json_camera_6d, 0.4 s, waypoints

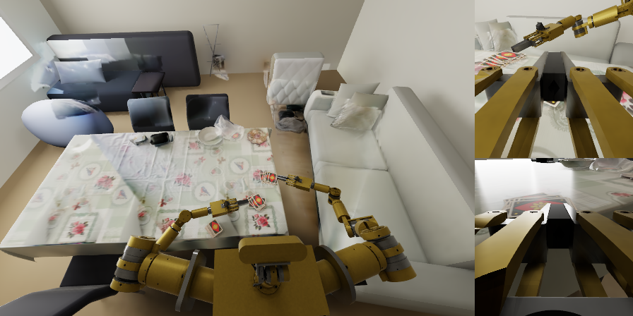R 307 142 1387, -86 -20 47, 46 -70 54, 0. L 55 277 1192, 95 -16 27, 30 75 -60, 0. Camera 1201, -1 -62 -79
{"right": {"position": [0.307, 0.142, 1.387], "rotation": [-0.224, -0.684, -0.694, 0.459, -0.702, 0.544], "gripper": 0.000}, "left": {"position": [0.055, 0.277, 1.192], "rotation": [0.110, -0.646, -0.755, 0.297, 0.747, -0.596], "gripper": 0.000}}

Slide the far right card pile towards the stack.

{"right": {"position": [0.302, 0.143, 1.388], "rotation": [-0.225, -0.687, -0.691, 0.460, -0.700, 0.547], "gripper": 0.000}, "left": {"position": [0.055, 0.277, 1.192], "rotation": [0.110, -0.646, -0.755, 0.297, 0.747, -0.596], "gripper": 0.000}}
